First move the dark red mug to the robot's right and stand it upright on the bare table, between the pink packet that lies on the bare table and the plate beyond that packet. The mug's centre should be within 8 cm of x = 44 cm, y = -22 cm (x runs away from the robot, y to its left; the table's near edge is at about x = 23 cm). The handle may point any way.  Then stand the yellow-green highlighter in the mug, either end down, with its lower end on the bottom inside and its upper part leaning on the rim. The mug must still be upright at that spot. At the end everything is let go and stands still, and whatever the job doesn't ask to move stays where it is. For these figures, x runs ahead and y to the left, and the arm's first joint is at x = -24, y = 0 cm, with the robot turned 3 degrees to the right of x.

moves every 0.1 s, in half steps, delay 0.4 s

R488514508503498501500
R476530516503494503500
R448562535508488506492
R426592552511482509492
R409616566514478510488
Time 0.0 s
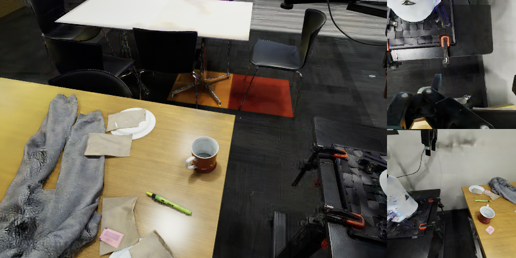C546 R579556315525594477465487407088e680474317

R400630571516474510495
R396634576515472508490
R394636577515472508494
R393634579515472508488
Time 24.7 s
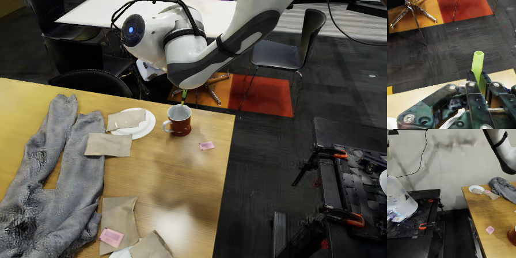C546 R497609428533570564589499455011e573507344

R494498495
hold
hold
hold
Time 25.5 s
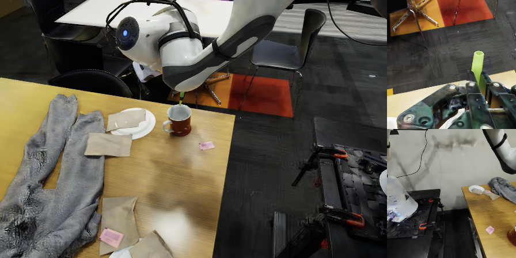C546 R494608427533568566589499455011e572509343

R501502497
R501502497
R501502497
R500514492
R498524488
R494556479
R489584470
R484600469
R479604473
R475594480
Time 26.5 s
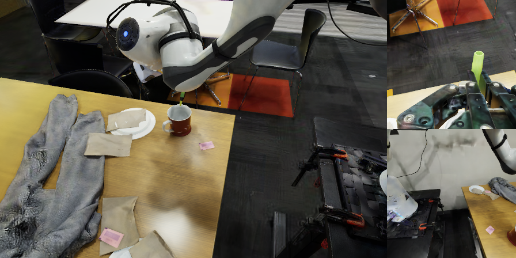C546 R495608427534568566589499455011e572509343

R473584487500498506490
R475568493498498507490
R476558497498498507490
R479544498497498505490
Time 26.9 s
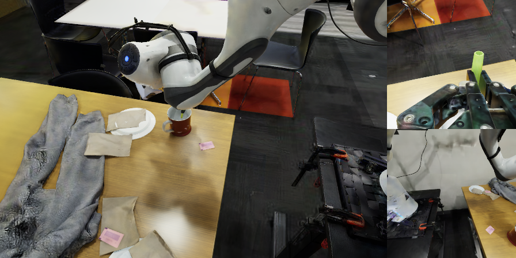C546 R495621422535567565589498454011e568515342

R480534498497498505490
R482524497498498507490
R483516499498500507490
R485512498498500507490
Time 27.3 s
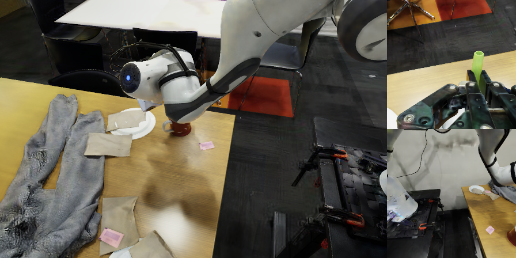C546 R494631421535567566589498454011e566521342

R485510498497500505490
R487510498
R489510499
R494510500
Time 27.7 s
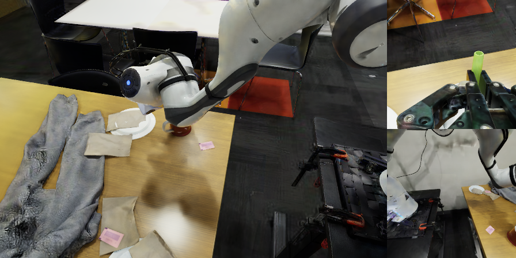C546 R494633421535567566589498454011e565524342

R496506501
hold
hold
hold
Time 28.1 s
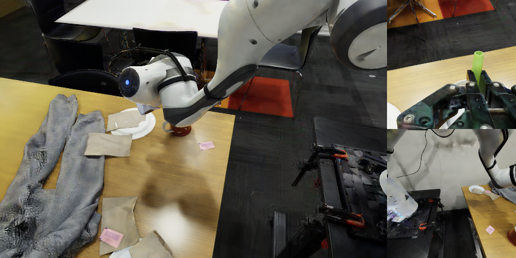C546 R492633420534568565589499454011e565524342

hold
hold
hold
hold
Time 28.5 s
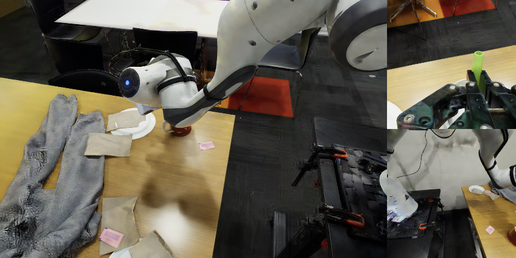C546 R492634421533568565589500455011e565525342

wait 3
R502500499500498500521
R502500499500498500521
R502500499500498500520
R504500501500500500511
R500490494500500500505
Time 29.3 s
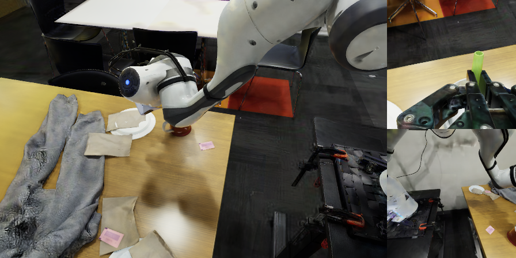C546 R492634421533568565589500454011e565525342

R498482486
R489458470500500500514
R482432455499500498510
R478400444501500497530
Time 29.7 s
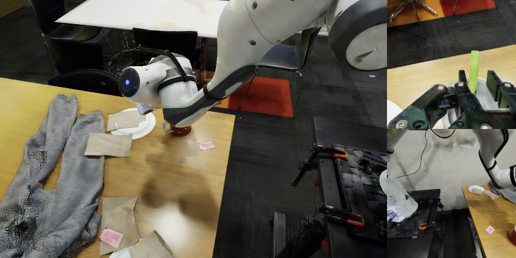C546 R491634421533568565589500455032e565525342

R482378436501500496522
R488380441501502496535
R498390446500502494526
R508418460500504494522
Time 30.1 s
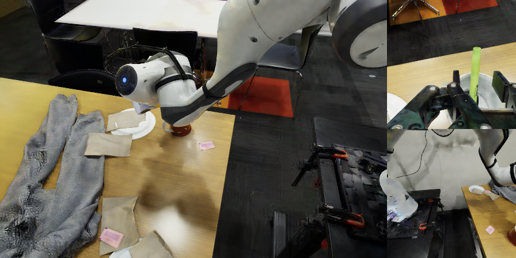C546 R489631418531569565590501455047e565523341

R514440471500504492512
R519466481500504492500
R521480487500502492500
R520486490500502494500
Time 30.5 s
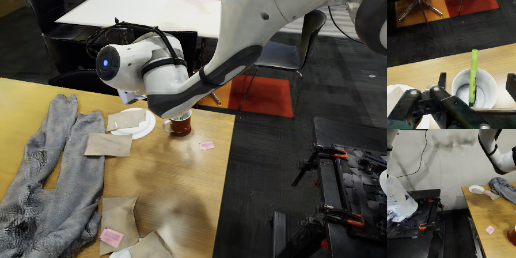C546 R483615411530569566590503456080e567516338

R520488490500502494500
R517486488500502494500
R517486488500502494500
R515486489
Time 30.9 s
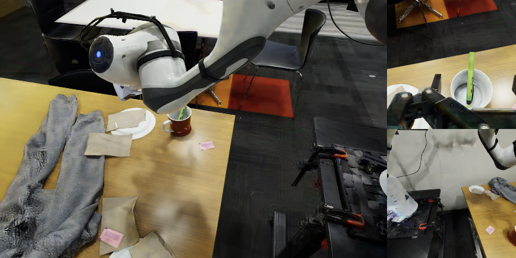C546 R483611409531569566590502456088e568514337

R512488492
R507492496
R504498501
hold
R501502504
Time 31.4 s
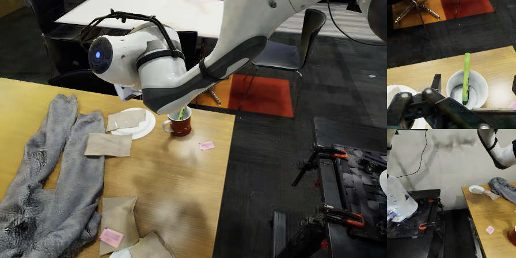C546 R484610408532568566590500455088e568513336

R499502503
R497502503
R496502501
R496502501
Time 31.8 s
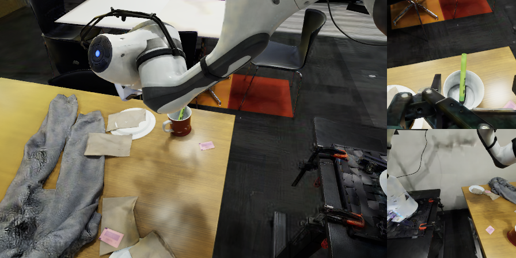C546 R486609407533568565589499455088e568512336

R496502499
R496502499
R496502501
R496502501
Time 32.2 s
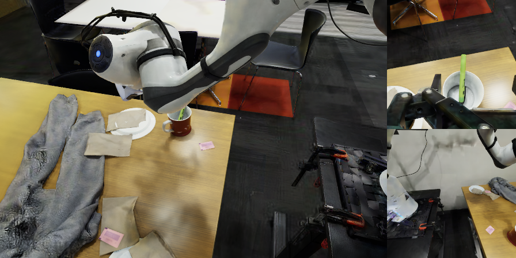C546 R486609407534568565589499455088e568512336

R497502503
R496502501
R496502501
R496502501
